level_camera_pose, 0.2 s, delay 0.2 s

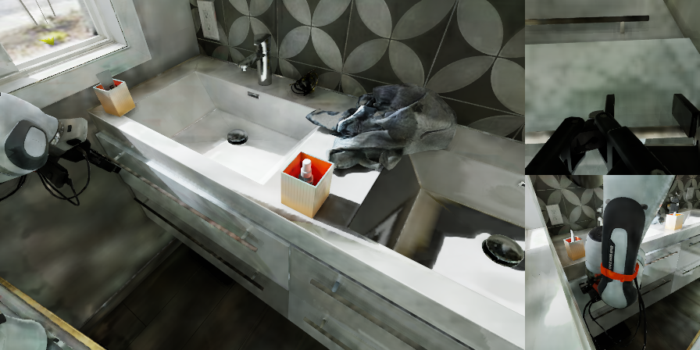R -509 580 648, 26 89 37, -80 -2 60, 54. Camera 444, -4 71 71, 100 5 0
R373645412526589537420498560054

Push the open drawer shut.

R377645415526589537419500559054
